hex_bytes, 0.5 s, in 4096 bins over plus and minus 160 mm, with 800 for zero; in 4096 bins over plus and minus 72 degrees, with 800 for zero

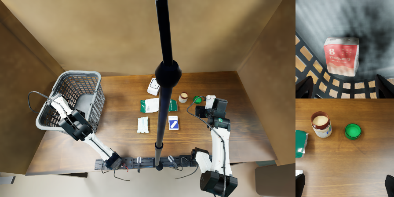R 342 771 405, 7 72 69, 100 -5 -5, 102. L -480 882 356, 15 97 -19, 45 10 89, 71. Camera 993, -2 85 53, 100 2 0

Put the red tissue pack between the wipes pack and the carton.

8008008008008008000017DF7F49F280082E8084FD
